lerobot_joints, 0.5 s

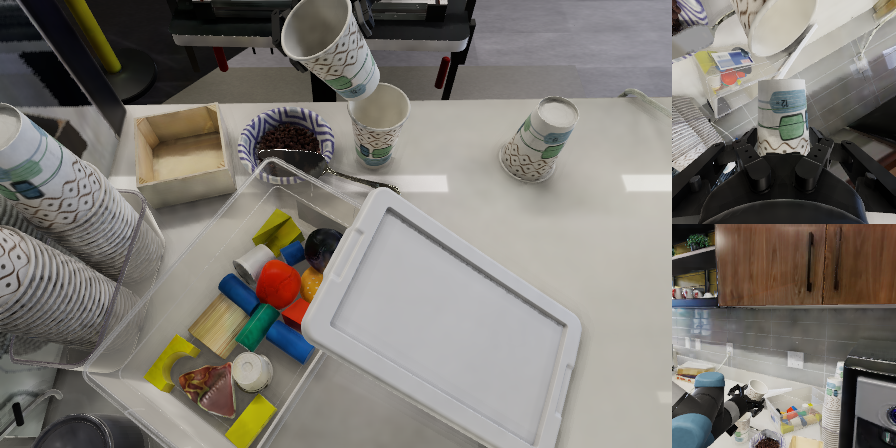R joints -231 -109 152 -40 31 27, 438 11 229, 99 15 -3, -12 86 49, 79. Camera 848 20 579, -45 -1 -89, 0 100 -1
{"j1.pos": -231.0, "j2.pos": -109.5, "j3.pos": 152.2, "j4.pos": -40.1, "j5.pos": 30.6, "j6.pos": 27.1, "grip.pos": 93}

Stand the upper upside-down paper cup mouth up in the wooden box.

{"j1.pos": -231.8, "j2.pos": -108.5, "j3.pos": 151.7, "j4.pos": -39.8, "j5.pos": 30.5, "j6.pos": 25.0, "grip.pos": 93}
